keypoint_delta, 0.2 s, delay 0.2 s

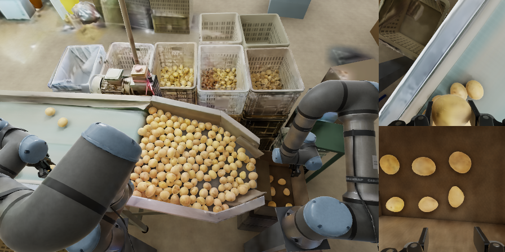R 589 1276 512, 2 98 -21, 14 20 97, 58. L -583 822 349, 4 100 -1, -50 2 87, 46. Camera 950, -2 83 56, 100 3 0

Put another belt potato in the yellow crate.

R496352484473499497472502506 L441501336544498464490499528
